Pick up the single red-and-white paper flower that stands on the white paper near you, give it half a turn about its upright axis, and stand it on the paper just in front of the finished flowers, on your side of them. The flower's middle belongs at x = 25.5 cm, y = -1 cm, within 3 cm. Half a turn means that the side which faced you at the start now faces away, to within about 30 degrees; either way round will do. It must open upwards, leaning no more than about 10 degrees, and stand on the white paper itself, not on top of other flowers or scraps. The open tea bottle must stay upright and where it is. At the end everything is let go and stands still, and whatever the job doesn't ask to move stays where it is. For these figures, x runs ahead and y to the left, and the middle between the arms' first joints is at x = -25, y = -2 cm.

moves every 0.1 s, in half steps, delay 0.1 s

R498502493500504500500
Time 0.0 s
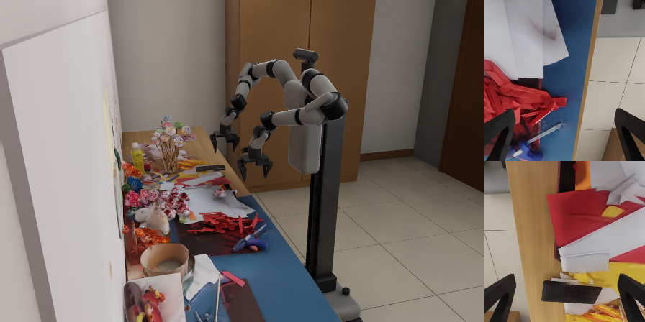C520 R480671748495600503405497470090e515584815 L515671661501600501594499535089e583585626

R501508485501506498500
R501516462501514496500
R500522449502522494500
R502532424503528492500e434566425
R503536411503534492500e434580406
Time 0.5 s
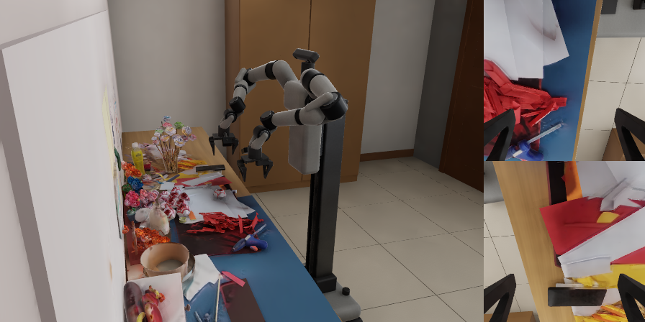C520 R479674742497600506401498483090e508591807 L515671661501600501594499535089e583585626

R498534399503534492500
R500534396503534492500
R508544401503536491500
R495536396505542493500e471530370
R490528381504544495500e481530361
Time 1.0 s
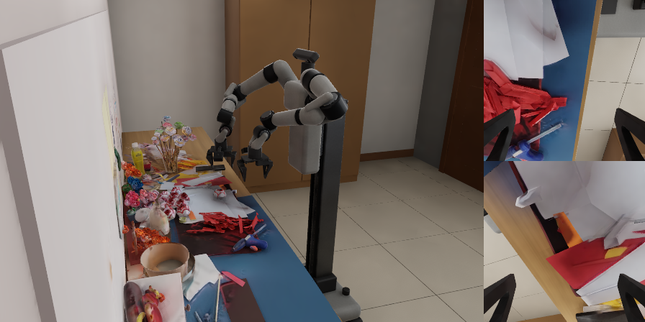C520 R478684723505599511401503514090e496605783 L515671661501600501594499535089e583585626

R495530375502544494500e489474345
R499526393502536494500e500450360
R492512423503524499500
R494504447500516500500
R501508468501510498500e512484451
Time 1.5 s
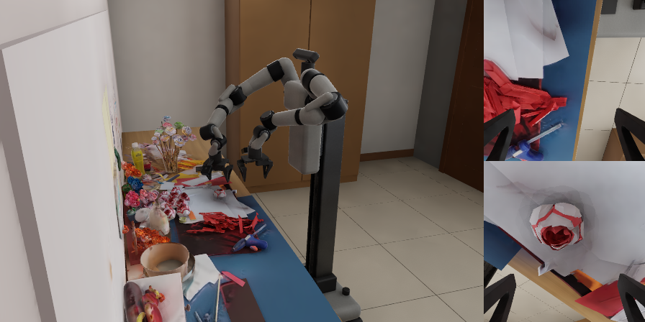C520 R475690700512599511410506544090e494602754 L515671661501600501594499535089e583585626

R504506489
R502498490
R503500497
R503502497
hold
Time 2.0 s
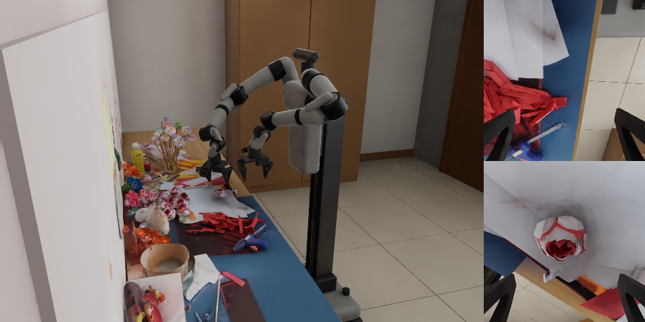C520 R475690697512599512412506546090e496600748 L515671661501600501594499535089e583585626

R503502499
R503502499
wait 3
R503510499
R504516495
R507532494
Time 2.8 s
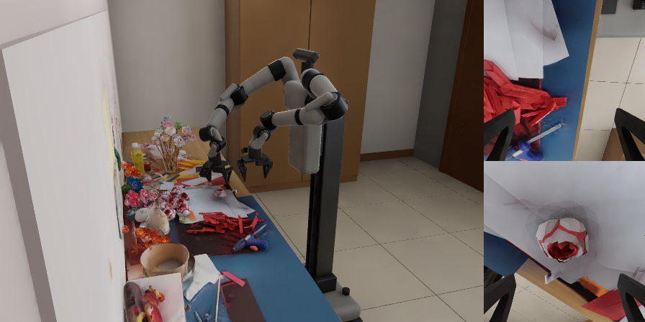C520 R475691697513599511412506547090e496600748 L515671661501600501594499535089e583585626

R507544494e512504468
R506548496e515502465
R499540496
R495528490499500502494
R504530499500500500494
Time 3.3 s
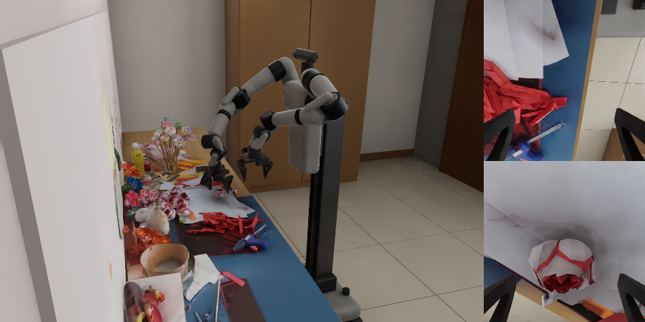C520 R476701696512599512412506546088e498602742 L515671661501600501594499535089e583585626

R503518499500500500488
R500510500500498500488e507494486
R500504500500498500488e507490488
R501498498500500500488
R498496495500502500488
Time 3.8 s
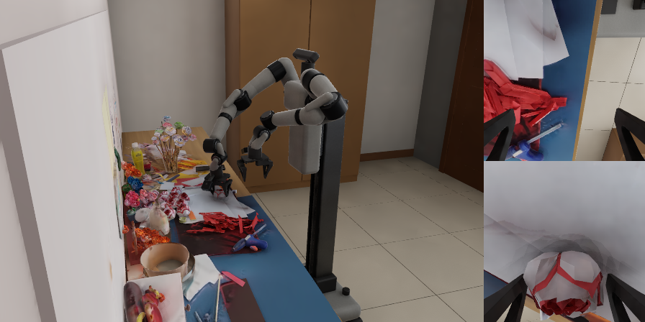C520 R477706697513598512411506546066e499604740 L515671661501600501594499535089e583585626

R499498497500500500488
R501498498500500500488
R500498500500500500488
R498498499500500500488
R499498497500500500494
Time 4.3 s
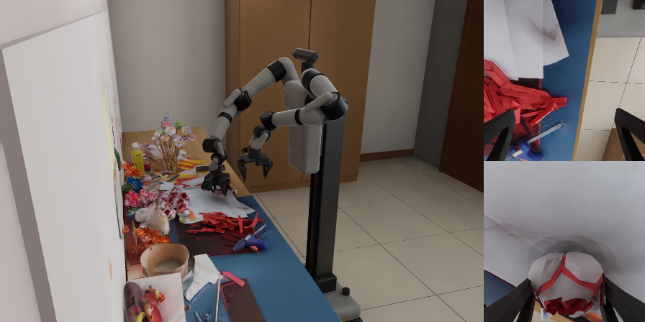C520 R476705696513598512412506546052e500603740 L515671661501600501594499535089e583585626

R498492499500500500494
R500486500500500500494
R499474502500500500504
R498468506
R493470506
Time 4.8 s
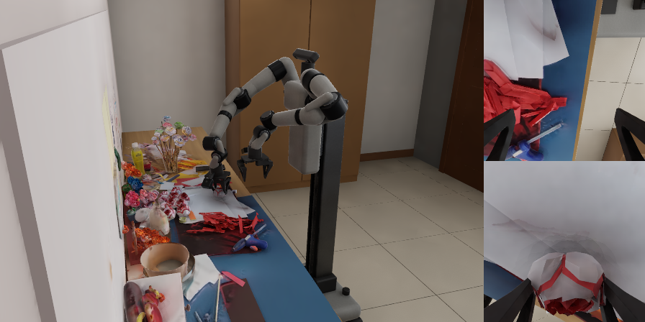C520 R477702695514598511411507546052e499601740 L515671661501600501594499535089e583585626

R493474506e503470497
R497486503e505476493
R497494501
hold
hold
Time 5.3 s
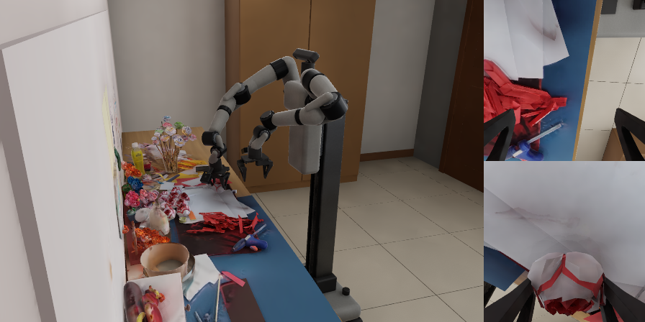C520 R476697696513598512411506546052e499597741 L515671661501600501594499535089e583585626

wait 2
R498502499500494500500
R496502499500488500500
R492500497499472502500
R488500498501458503500
R486498493501442503500
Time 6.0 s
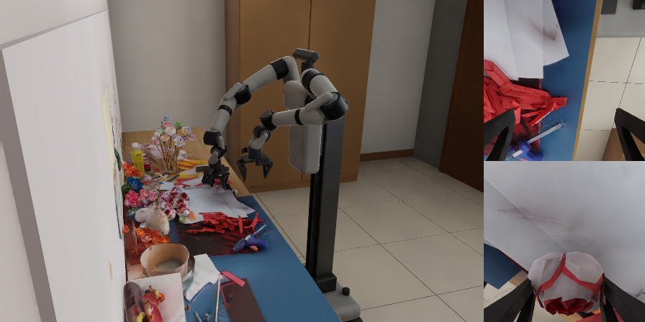C520 R475698696512599512406507534052e500595740 L515671661501600501594499535089e583585626

R483496488499430502500
R481494487500420500500
R476494489501416503500
R476494489501414503500
R478494490501414503500
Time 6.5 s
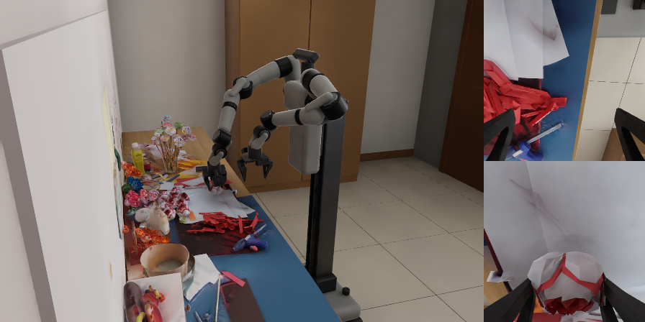C520 R471698693501599516405507468052e502589737 L515671661501600501594499535089e583585626

R476496491501416503500
R476496491501416503500e496488516
R475496493503416503500e492496521
R477498498502418501500
R475500497502418501500
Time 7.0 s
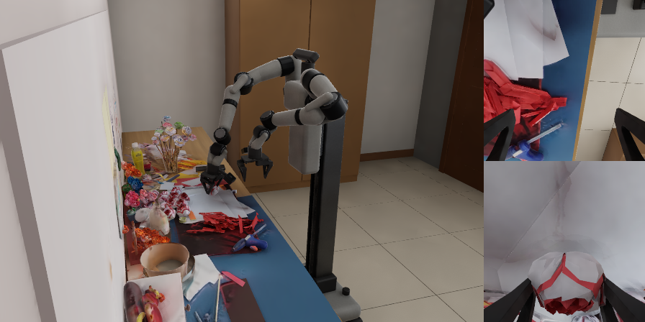C520 R467698689489599512456506410052e502585739 L515671661501600501594499535089e583585626

R469498497501418503500
R469496493501418504500e496512505
R477498487499416502500e496520501
R481506489498418499500
R477508494500418500500
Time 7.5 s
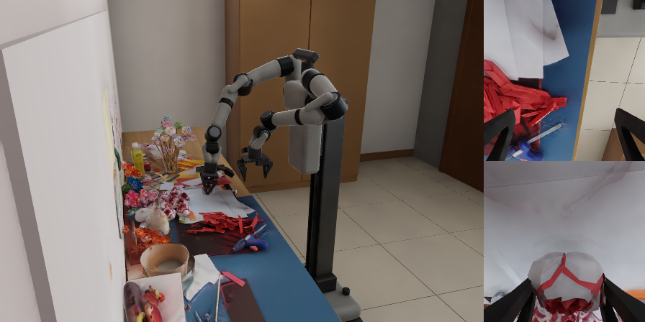C520 R460697687483598501531506405052e502587738 L515671661501600501594499535089e583585626

R485512488502420501500
R492516482500424500500
R497520486501438498500e506538483
R496524492503450499500e501538492
R497526497501468498500
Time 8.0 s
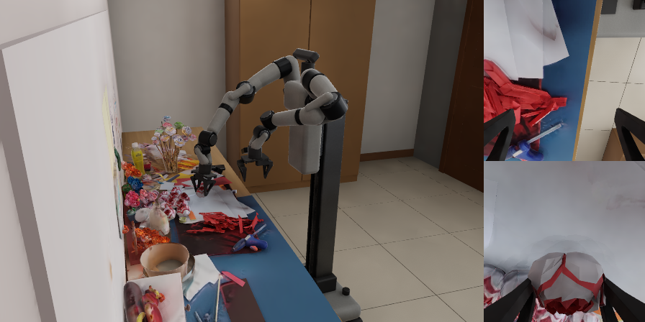C520 R456699684485598490582507443052e505594732 L515671661501600501594499535089e583585626

R497528503500482500500
R501520498500490500500
R503516497
R500510500
R501510503
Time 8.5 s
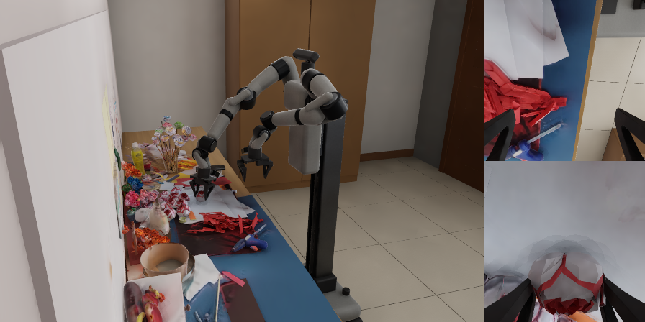C520 R455704684487598488588506453052e506600731 L515671661501600501594499535089e583585626

R499506502e493502508
Re493500508
R498502506
R496504511
R497504508
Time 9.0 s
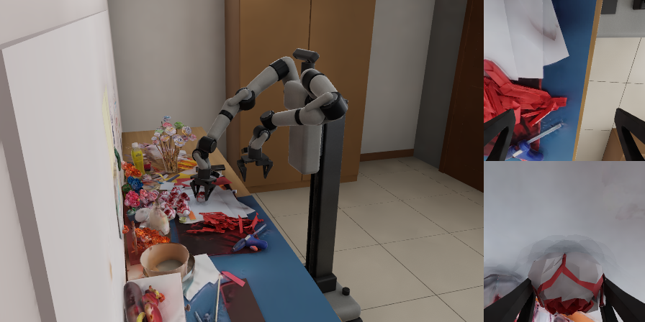C520 R456704684487598488588506454052e505601731 L515671661501600501594499535089e583585626

hold
hold
R499500502500500500524
R497500503500500500524
R500500500500500500515
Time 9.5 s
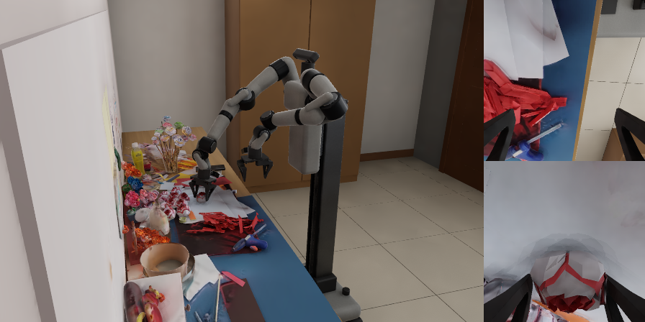C520 R455705685487598489589507454066e505601732 L515671661501600501594499535089e583585626

hold
hold
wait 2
R500490500
R500480500
R496458499
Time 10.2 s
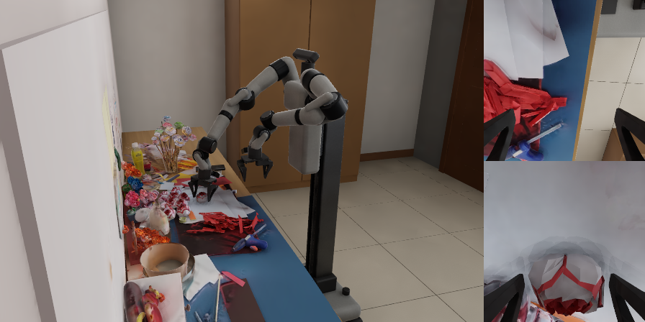C520 R456704685488599489589506454074e505600732 L515671661501600501594499535089e583585626

R491442501
R491436501
R490436503
R490450503499502502516
R493464502499502502516
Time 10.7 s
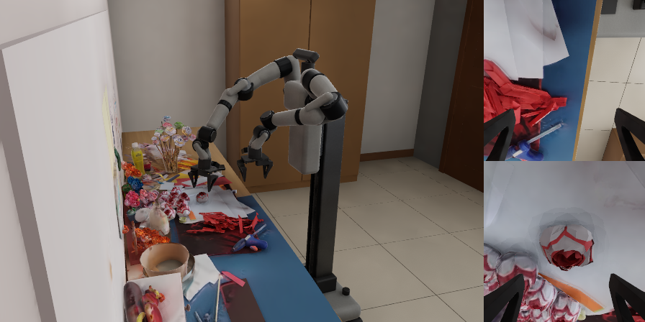C520 R456692685487599489589506454078e503590735 L515671661501600501594499535089e583585626

R497482501499502502509
R500494500e494498511
R498496499
R494498504
R497504508
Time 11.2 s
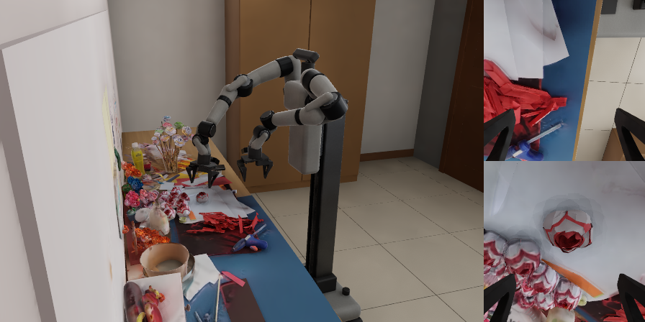C520 R456688683486598487588506453089e502587737 L515671661501600501594499535089e583585626

R498502506
hold
hold
hold
hold
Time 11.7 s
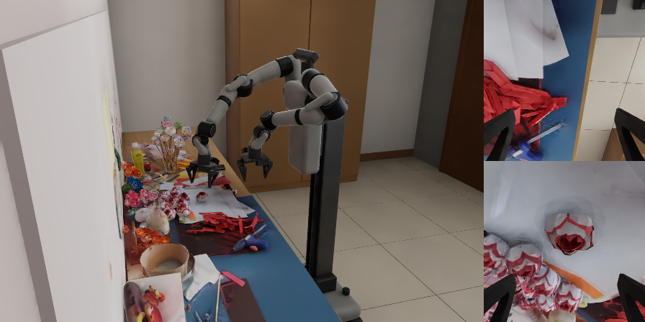C520 R455688684486598488588506453089e502587737 L515671661501600501594499535089e583585626

hold
hold
hold
hold
hold
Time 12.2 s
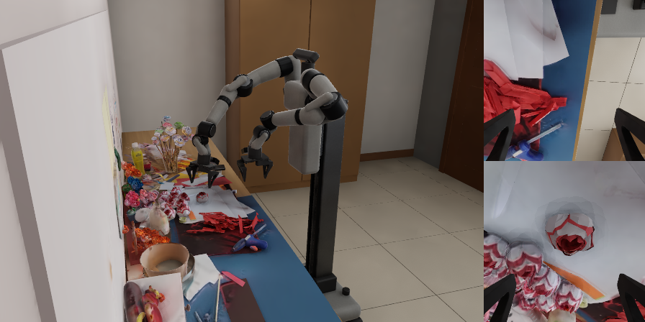C520 R455688684486598488588506453089e502587737 L515671661501600501594499535089e583585626

hold
hold
hold
hold
hold
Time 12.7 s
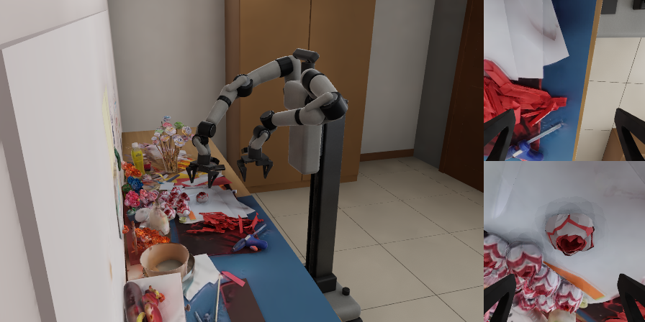C520 R455688684486598488588506453089e502587737 L515671661501600501594499535089e583585626

done
